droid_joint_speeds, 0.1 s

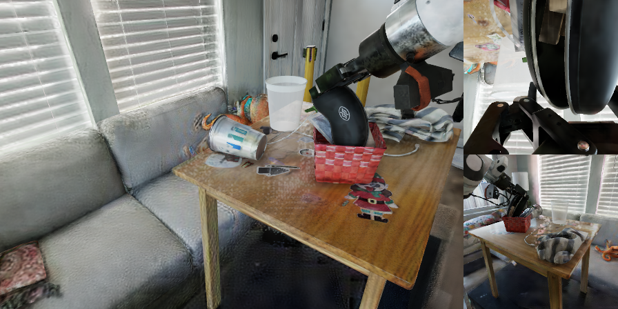R joints -9 -42 23 -165 -16 177 36, 474 106 168, 78 -5 -62, 6 100 0, 73. Camera 144 601 337, 71 -52 -48, -62 -79 -6

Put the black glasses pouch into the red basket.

[0.00, 0.00, 0.01, 0.00, 0.00, 0.00, 0.00, 0.62]
